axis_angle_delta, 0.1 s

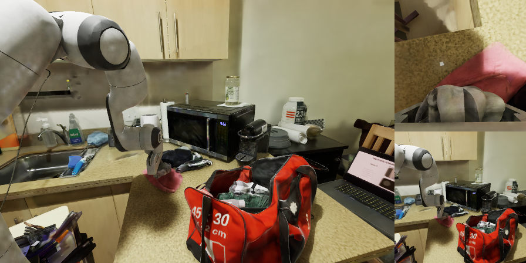R 506 261 58, 2 0 -100, 65 76 1, 63. Camera 162 -434 515, 63 71 -33, 74 -67 -3

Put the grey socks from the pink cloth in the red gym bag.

position: -0.2 -1.0 6.0; rotation: -0.06 0.92 0.40 1.1; gripper: 6.2
